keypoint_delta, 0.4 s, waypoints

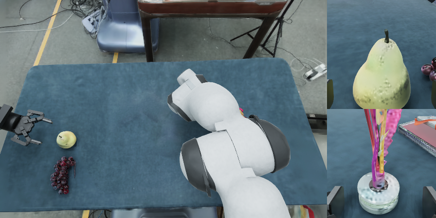R 295 829 267, 66 41 -64, -69 -1 -72, 70. L -506 764 232, 90 37 -22, -23 -2 -97, 85. Camera 851, -1 91 40, 100 1 0

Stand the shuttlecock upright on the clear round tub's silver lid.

R510501494506497505501500498 L500500500499500496501500505
